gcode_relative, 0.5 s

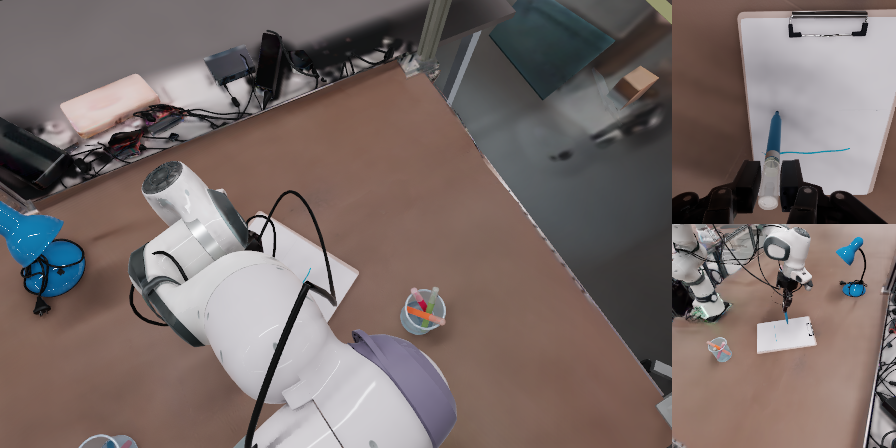R 505 39 130, -26 -15 -95, 50 -87 1, 16. Camera 190 30 1084, 34 -20 -92, -46 -89 3

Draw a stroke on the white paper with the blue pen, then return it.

G91 G1 X-7.1 Y12.9 Z0.0 A0.0 B0.0 C0.0 S0.0
